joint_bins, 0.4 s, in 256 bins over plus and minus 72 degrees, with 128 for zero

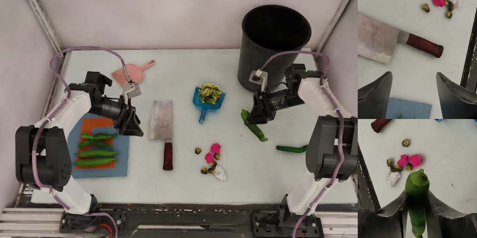R joints -3 101 77 -64 -55 -52, 310 -200 149, 6 81 -58, 79 -40 -47, 21. L joints -4 94 66 -52 55 51, 287 163 138, 5 -83 -55, -88 -30 37, 60. Camera -174 6 968, 51 3 -86, 2 -100 -2

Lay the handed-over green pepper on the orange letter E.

137 119 107 182 115 179 30 118 121 104 190 133 70 185
